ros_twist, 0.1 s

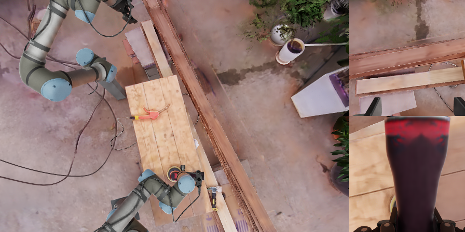R 416 -363 871, -1 -1 -100, -23 -97 1, 42. L 373 562 1112, 47 0 -88, 1 -100 0, 87. Camera 405 -209 2148, 4 16 -99, 97 -24 0

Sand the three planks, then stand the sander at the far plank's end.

right_twist: {linear: {x: 0.204, y: 0.002, z: 0.012}, angular: {x: 0.00, y: 0.00, z: 0.00}}
right_gripper: {position: 0.002}
left_twist: {linear: {x: 0.000, y: 0.000, z: 0.000}, angular: {x: 0.00, y: 0.00, z: 0.00}}
left_gripper: {position: 0.087}
